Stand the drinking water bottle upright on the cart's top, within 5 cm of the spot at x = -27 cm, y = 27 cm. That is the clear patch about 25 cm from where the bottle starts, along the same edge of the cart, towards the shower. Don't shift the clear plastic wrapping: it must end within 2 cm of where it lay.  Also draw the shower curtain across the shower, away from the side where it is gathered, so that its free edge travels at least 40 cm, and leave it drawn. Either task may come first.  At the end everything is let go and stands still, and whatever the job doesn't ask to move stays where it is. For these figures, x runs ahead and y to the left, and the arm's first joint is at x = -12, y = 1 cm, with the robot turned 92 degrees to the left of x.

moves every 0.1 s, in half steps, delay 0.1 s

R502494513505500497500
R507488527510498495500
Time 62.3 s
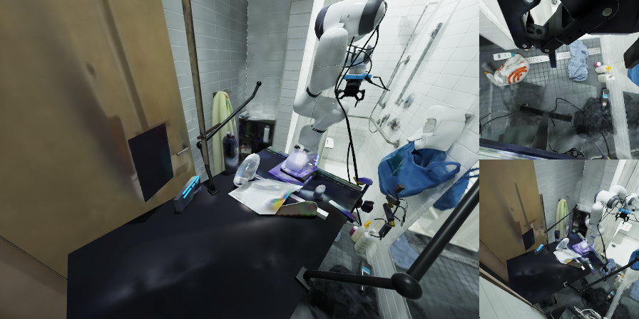C533 R678567505486594468419508558084e604469446

R515472563525496486500
R521456594539494480500
R524438619549492475500
R525426630556490471500
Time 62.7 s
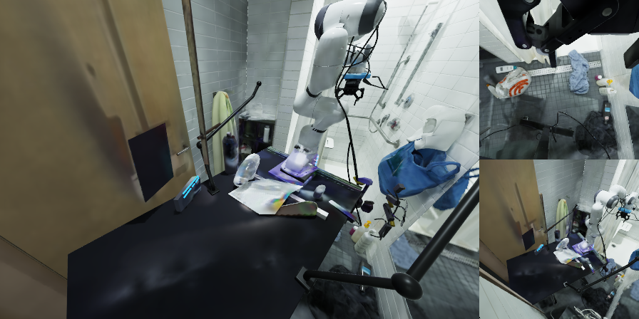C533 R682564516495598482419506558084e603469445

R525422634559490469500
R525424634559488469500
R524428632559488469500
R523434629556488471500
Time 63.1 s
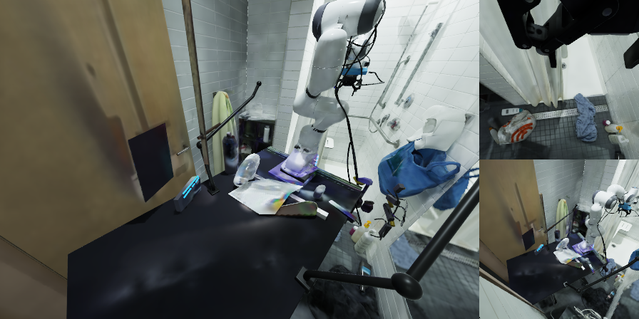C533 R688551541514598516417502555084e600469442

R523436629556488471500
R523436629556488471500
R525436630557488469500
R527438631557488469500
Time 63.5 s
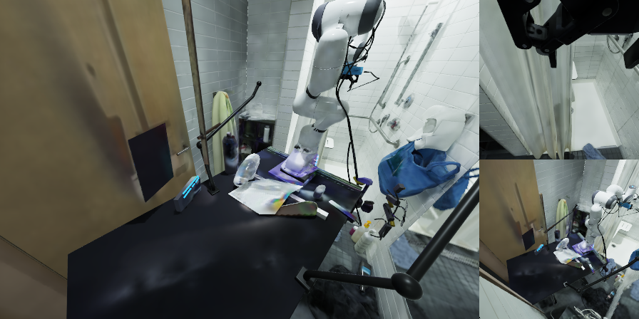C533 R692541559526587542415500552084e601469442

R528446625553488469500
R532450620550490473500
R529464594538492478500
R527472572526494481500
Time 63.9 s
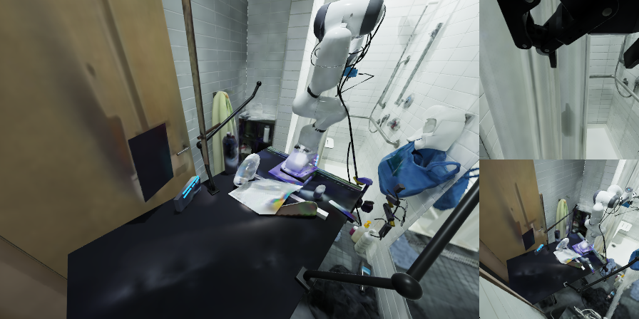C533 R694533577534568565412498548084e604469446

R522480546514496487500
R516484530509496492500
R514488517504498495500
R511490512
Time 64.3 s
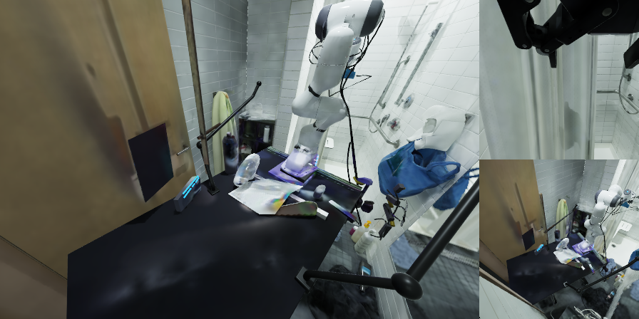C533 R696532581536563569412498547084e607470450

R510492509
R508494509
R508496509
R504498507
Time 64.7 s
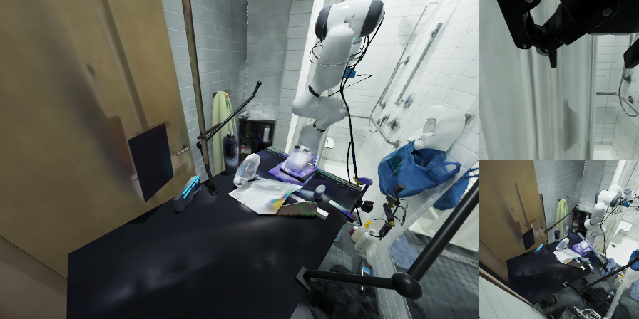C533 R697531582536562570412500547084e607470450

R503500505
hold
hold
hold
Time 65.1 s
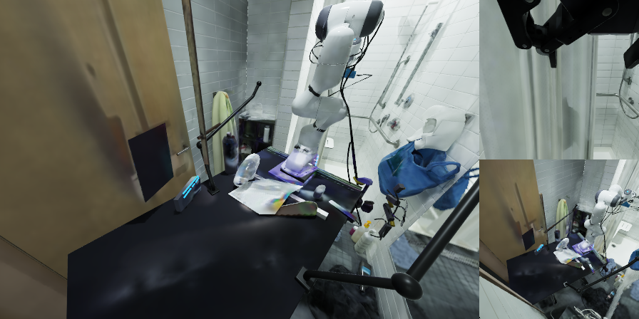C533 R697531583536562570411500546084e608470451

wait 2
R504500509
R509500519
R522500546
R534502570
R540504585
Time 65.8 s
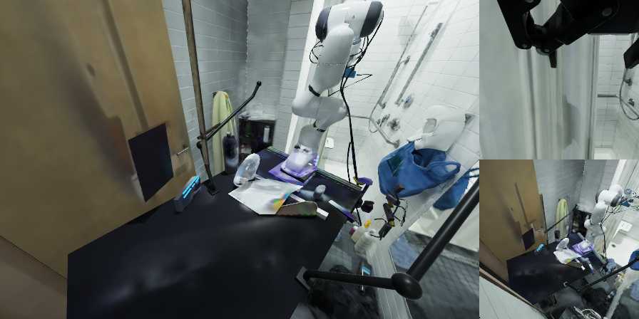C533 R699530586537561570411500546084e610470455

R541506589
R536508577
R528506562
R519504543
